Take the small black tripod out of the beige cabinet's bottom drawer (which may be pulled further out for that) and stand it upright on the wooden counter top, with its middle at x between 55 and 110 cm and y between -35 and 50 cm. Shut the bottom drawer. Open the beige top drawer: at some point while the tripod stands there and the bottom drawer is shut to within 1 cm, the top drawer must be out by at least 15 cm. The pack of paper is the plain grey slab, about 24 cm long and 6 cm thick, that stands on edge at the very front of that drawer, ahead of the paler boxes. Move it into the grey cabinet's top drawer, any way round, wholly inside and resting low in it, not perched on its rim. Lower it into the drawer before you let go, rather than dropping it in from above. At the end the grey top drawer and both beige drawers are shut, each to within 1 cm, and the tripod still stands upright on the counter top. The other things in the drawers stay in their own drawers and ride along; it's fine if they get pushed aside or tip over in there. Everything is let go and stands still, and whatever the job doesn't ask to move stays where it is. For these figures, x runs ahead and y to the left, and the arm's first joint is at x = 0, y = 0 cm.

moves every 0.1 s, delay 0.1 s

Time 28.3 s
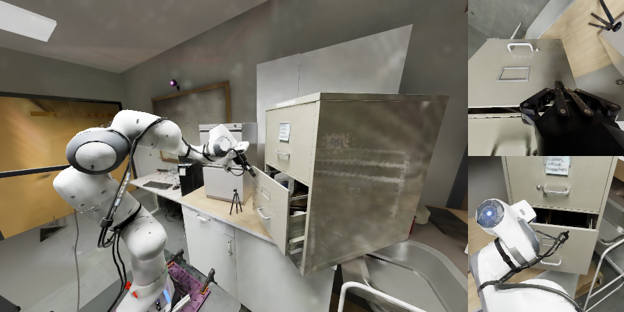C514 R530573441557580518474497597000e408510347

R559497516498498493500
R555497515498497494500
R550497514498497495500
R546497513498497495500
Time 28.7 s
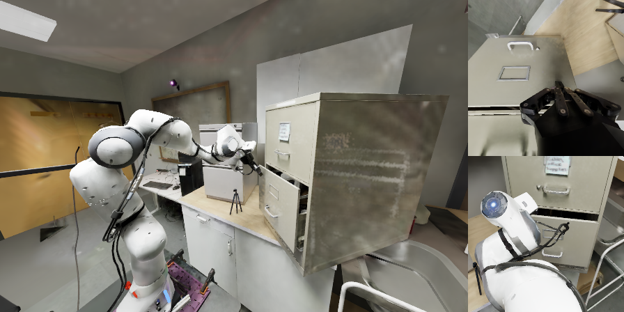C514 R540573443559579517474498597000e414509354

R542498512499497496500
R538498511499497496500
R535498510500497496500
R534498510500498496500
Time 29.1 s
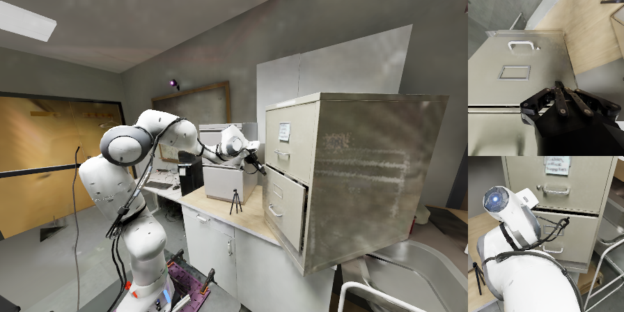C514 R545573445560578517474499597000e417509358

R533498510500498496500
R533498510500497497500
R533498510500497497500
R534498510500497496500
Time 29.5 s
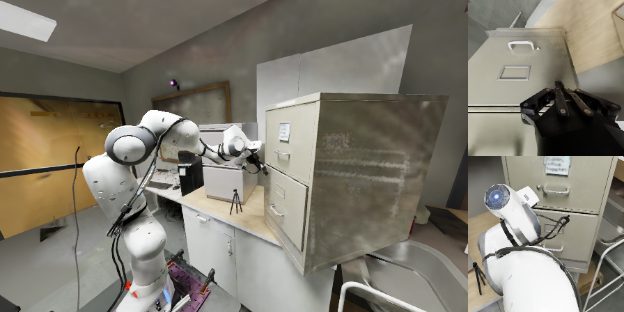C514 R548573445560578517474499597000e419509359

R517495506499497496540
R501493501499497496540
R485491497499497496540
R483491496499497496540
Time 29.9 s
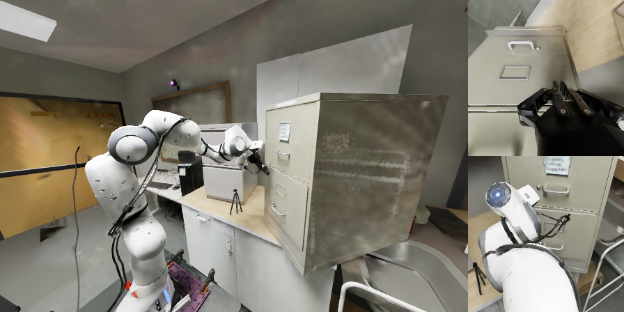C514 R549573446560578517474499597015e419510360

R470490493499497496539
R461489489499497496530
R456488487498498496522
R462490487498498497513
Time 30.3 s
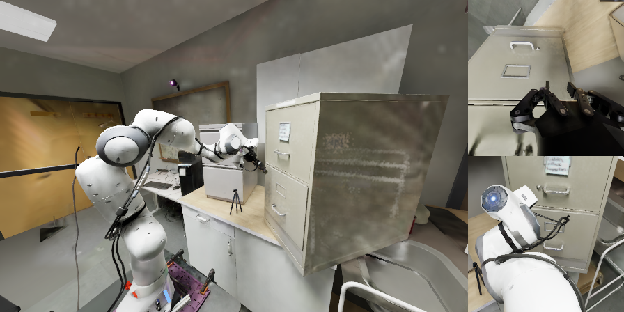C514 R541568445562576519471500596054e414510354

R460476487496495492505
R458462488494492487500
R467469490494493488500
R476482491495496492500
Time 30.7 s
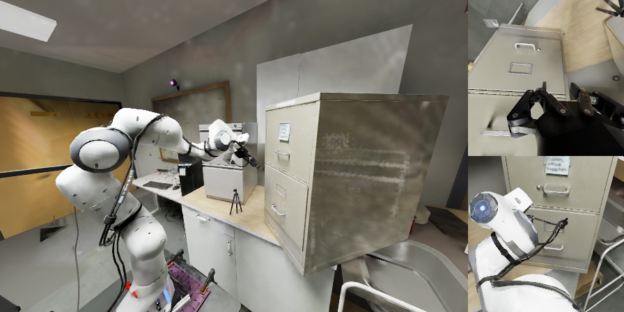C514 R532560443566572521467504594059e407510347

R488496491496498496500
R497504494497499497500
R501506497497499498500
R502505498497499498500
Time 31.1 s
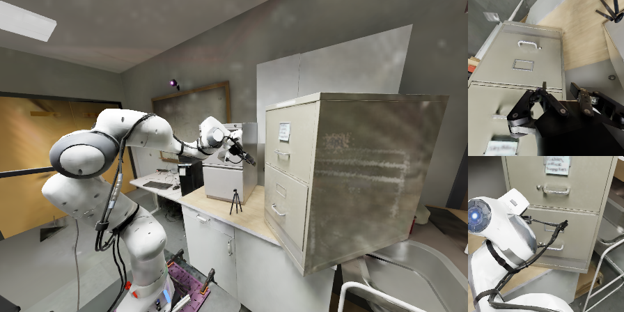C514 R527557441568570521465506593059e401512342

R501503500498499498500
hold
R501499502
R501499502
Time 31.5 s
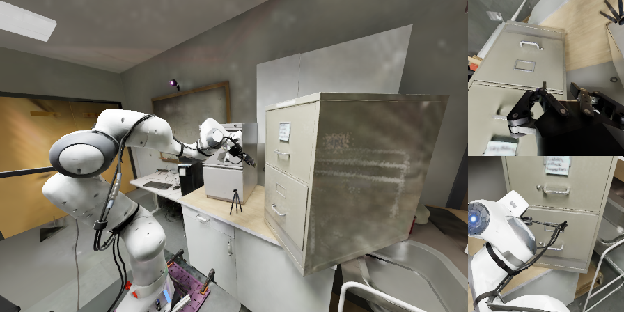C514 R527558441569570519465509593059e401512343

R501499501
hold
hold
hold
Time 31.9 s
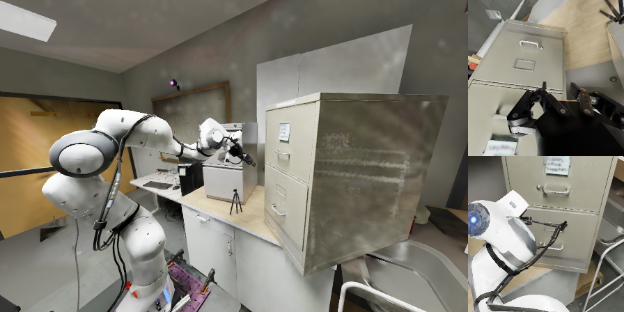C514 R527558441569569520465509593059e401512343

R500500501e501500500
R499499505499497500500e501500501
R498497510498494499500e502500501
R495495517497490498500e503499501
R492494525497487497500e504499502
R489492532496483497500e505499502
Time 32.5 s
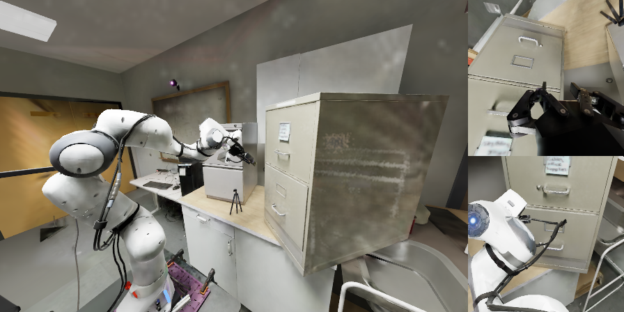C514 R527556443570568523459512590059e401512343

R485491538496480496500e506499503
R482489543495478496500e507498503
R480486546495475494500e508498503
R478483549494473492500e509498504
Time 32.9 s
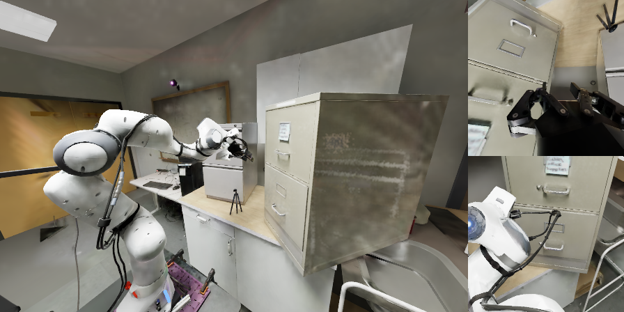C514 R523553453569564533443520580059e401511344

R477479551494472490500e510498505
R476477553493471488500e510498506
R474474554493471486500e511497507
R473471554494471484500e512497508
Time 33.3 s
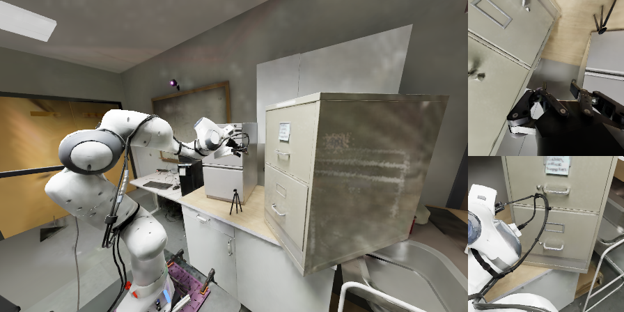C514 R515547467565559548426534558059e402511345

R472469554494471482500e512497508
R471468553494471481500e512497509
R470466551495472479500e512497510
R469464549495473478500e512497510
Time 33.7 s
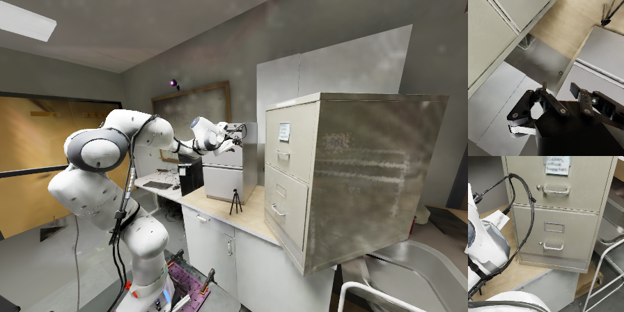C514 R506539481559549564421553532059e404511346

R469464547496475476500e511498510
R469463544496476475500e511498510
R469463541497478474500e511498511
R470464538498480474500e510498511
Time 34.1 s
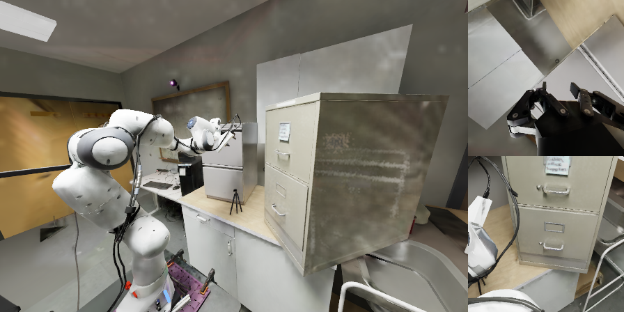C514 R496528492552537577433574510059e406510348

R471464535499482475500e510498511
R472465531499484475500e509498511
R473466529500486476500e509498511
R475468526500488477500e508498511
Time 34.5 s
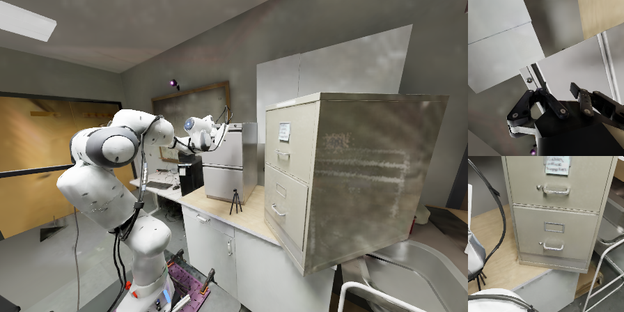C514 R487519500546525585456590498059e407510349

R477470523500490478500e508498511
R479472521501492480500e507499510
R482474518501493482500e507499510
R484477516501494484500e507499509
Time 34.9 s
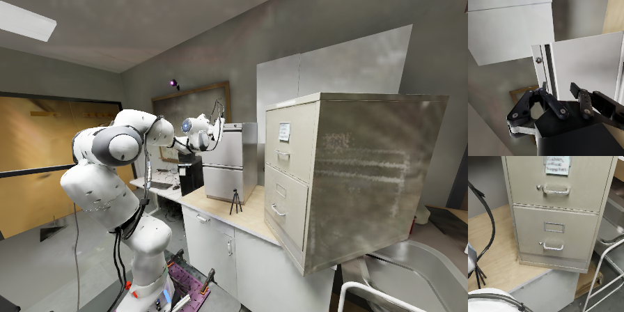C514 R480511505542514590480598495059e408510351

R487479514501495486500e507499508
R489482513501496489500e507499508
R491486512501497492500e506499507
R493489511501498496500e506499507
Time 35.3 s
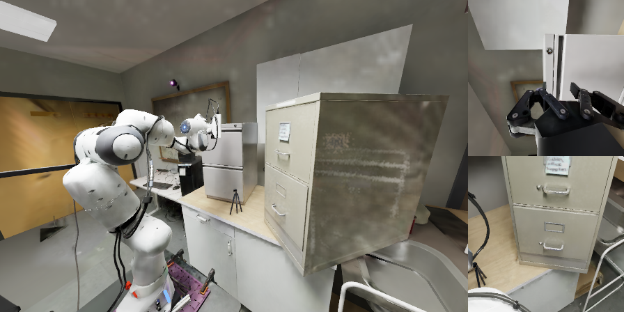C514 R477506507539507592496600495059e408510352

R495492510e505499506
R496493509
R497494508
R498495508
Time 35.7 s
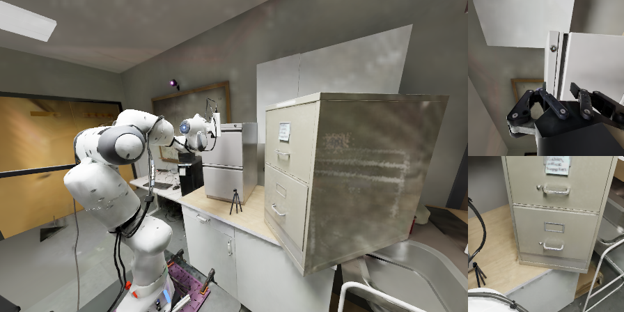C514 R476504507539505592500600494059e409510352

R498495508
R498495508
R498496507
R500498505
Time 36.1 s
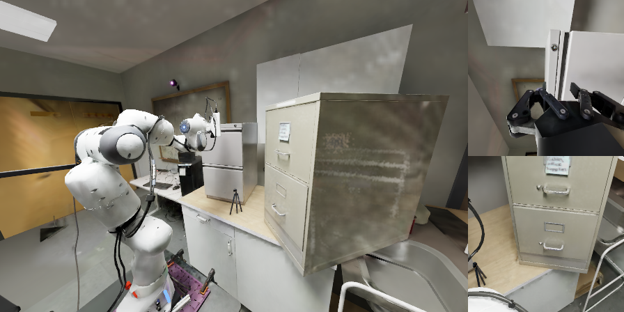C514 R475504508538505592499600495059e409510353

R501500503
R502500501
R502500499
R501500498
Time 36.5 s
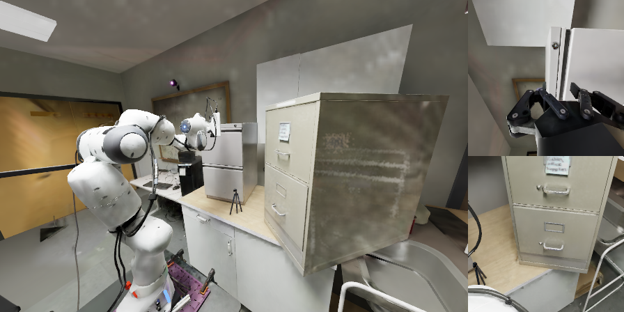C514 R475503510538504592498600496059e410509354

hold
hold
R499501499
hold
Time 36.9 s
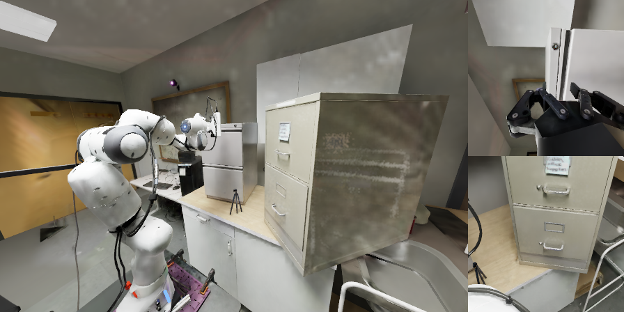C514 R475503509538505592498600496059e410509354

hold
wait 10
R503502506
R506502512
R509502518
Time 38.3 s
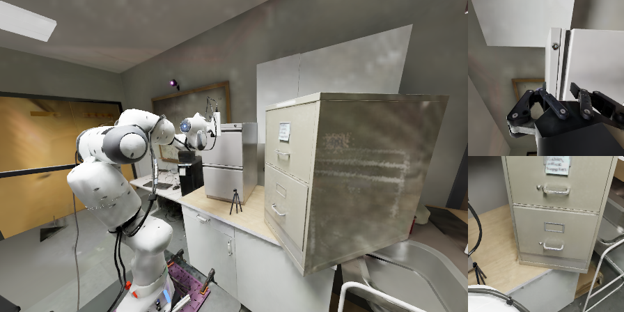C514 R475503509538505592498600495059e410509354

R512501524
R514500528
R515499531
R515498532
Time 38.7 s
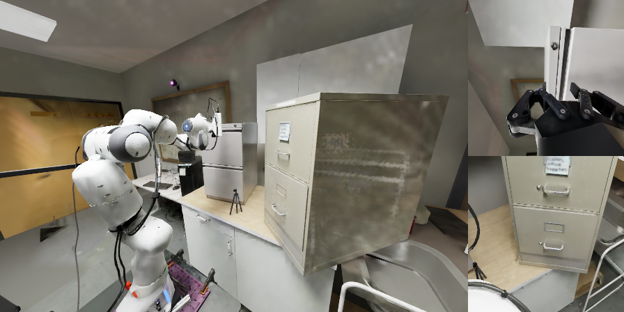C514 R477504513538506592498600495059e412509357

R515498532
R515498531
R514498529
R512498525
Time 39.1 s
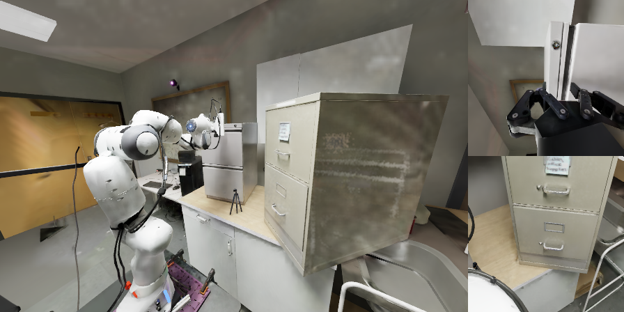C514 R480504519538506592497600494059e414509364

R511497522
R509497520
R509498518
R508498517
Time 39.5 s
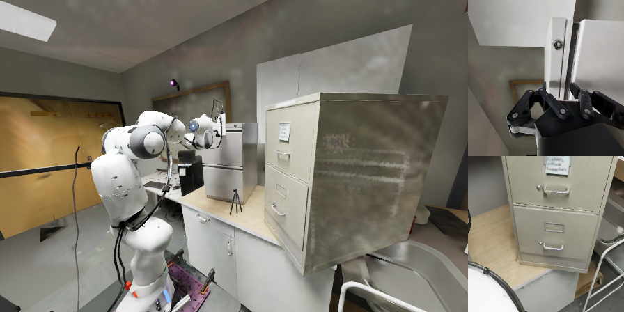C514 R482504524538506592497600495059e417510368

R508499517
R508499517
R506499515
R505499513
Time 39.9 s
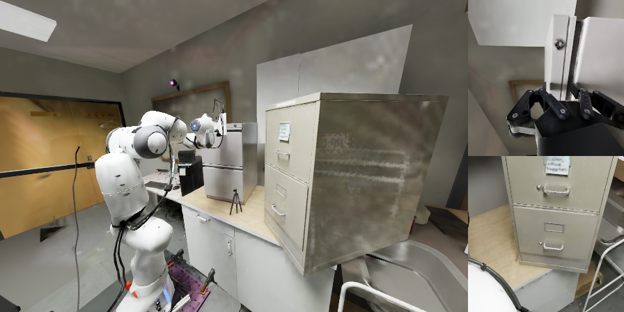C514 R483504526538506592498600495059e417510370

R504499511
R504499509
R503499508
R503500508
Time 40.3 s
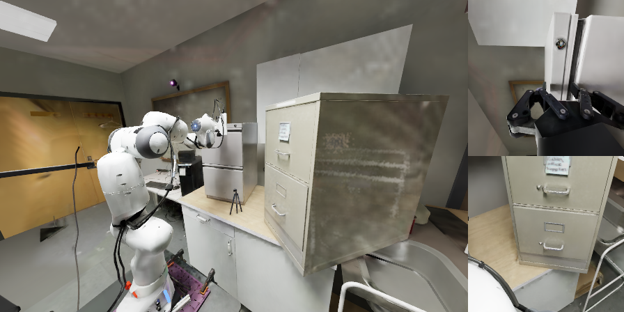C514 R484504527538506592498600495059e418510372

R503500507
R502500505
R502499503
hold
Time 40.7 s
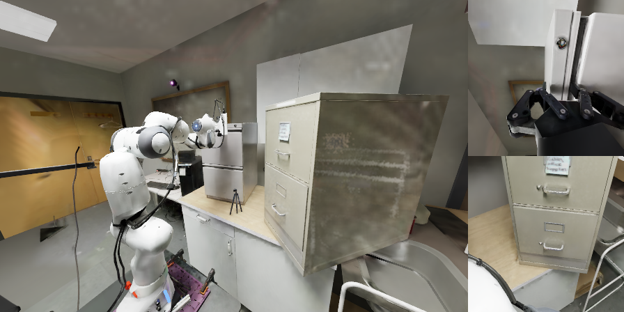C514 R484504529538506592499600494059e419511373

hold
R499499498
R499500498
R499500498
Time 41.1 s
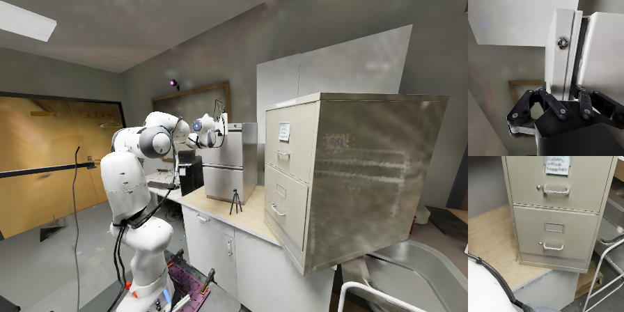C514 R485504529538505592498600495059e419511374

R499500498
R499500498
R499500498
R499501498
R499501498
R499501499
R499502499
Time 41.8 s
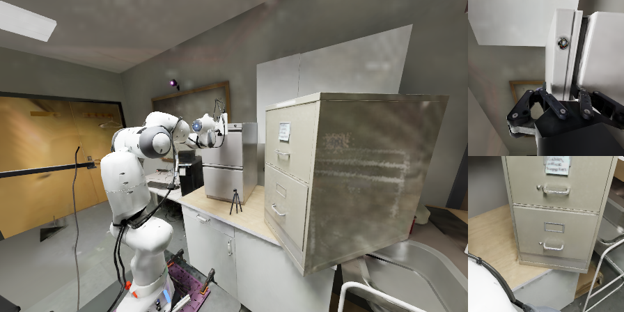C514 R485503529538505592498600496059e419511374

R499502499
R499502499
R499502499
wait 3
R499493499
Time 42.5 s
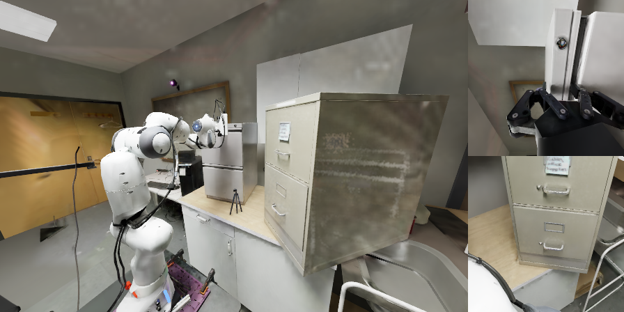C514 R485504529538505592498600495059e419511374

R500486499
R499475498
R499467499
R499459498
R499451497
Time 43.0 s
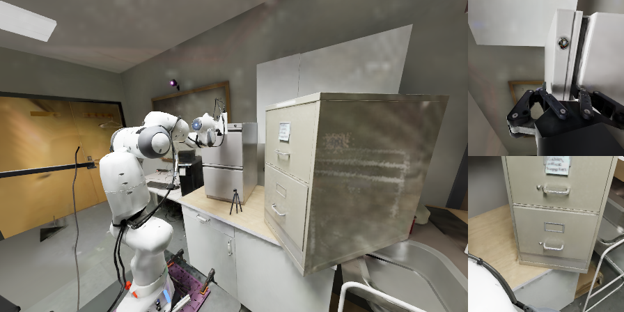C514 R484503529538507592497600493059e419511373

R498450496503500498500
R498449494505500497500
R497449492506500497500
R496449490507500496500
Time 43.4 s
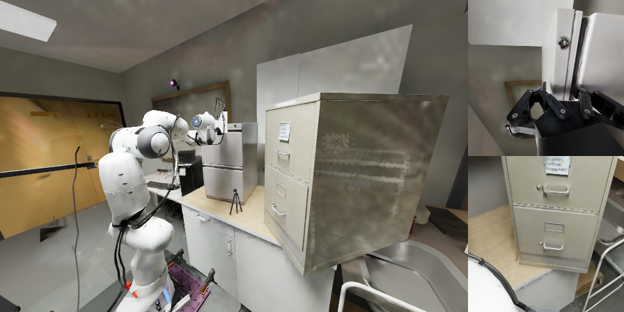C514 R484503529538512592495599489059e419510372

R495449488507500496500
R494449486507500496500
R493449483507500496500
R491449480507500496500
R490449477507500496500
R488449473507500496500
R487449470507500496500
R486449468507500496500
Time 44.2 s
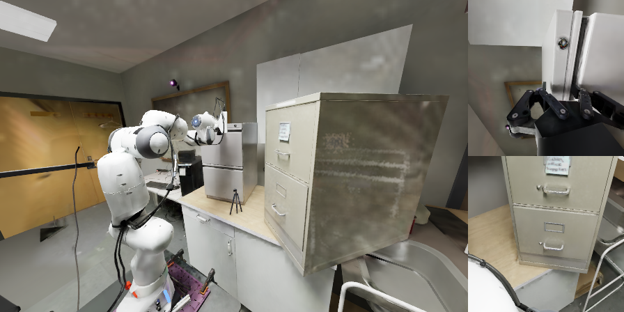C514 R484503528538512592495599489059e418510371

R485449467507500496500
R485449466507500496500
R485449465507500496500
R484449464507500496500
